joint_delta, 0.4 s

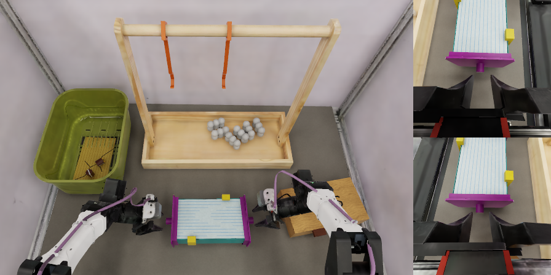R joints 1 97 58 -58 -60 -98, 264 -172 90, -8 87 -48, 100 8 -2, 43. L joints -9 84 45 -32 57 67, 249 143 90, 4 -85 -52, -100 -6 2, 44. Camera 4 -2 1050, 50 0 -86, 1 -100 1

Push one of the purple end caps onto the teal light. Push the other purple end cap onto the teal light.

R500500501497500500501 L500497502500500500500
